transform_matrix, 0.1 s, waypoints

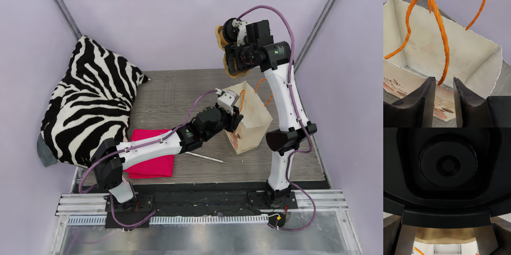R 446 -152 360, 72 27 -64, 35 -94 0, 62. L 265 -151 285, 66 -74 -16, -71 -67 21, 23. Camera -170 9 952, 50 2 -87, -1 -100 -3
right matrix: 0.599 0.350 0.720 0.446 0.223 -0.937 0.270 -0.152 0.769 -0.001 -0.639 0.360; gripper: 0.062
left matrix: 0.262 -0.707 0.656 0.265 0.028 -0.674 -0.738 -0.151 0.965 0.212 -0.157 0.285; gripper: 0.023

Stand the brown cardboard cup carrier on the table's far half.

right matrix: 0.609 0.354 0.709 0.444 0.229 -0.935 0.271 -0.152 0.759 -0.003 -0.651 0.358; gripper: 0.087
left matrix: 0.274 -0.689 0.671 0.269 0.063 -0.683 -0.728 -0.153 0.960 0.241 -0.144 0.292; gripper: 0.024
